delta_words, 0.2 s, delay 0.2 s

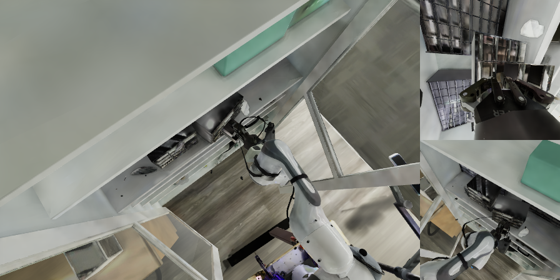R 102 991 322, -59 33 74, 26 94 -21, 19. Camera 1124, 0 97 24, 100 0 0

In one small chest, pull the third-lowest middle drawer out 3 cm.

R left 10 away 9 cw 1 open 1
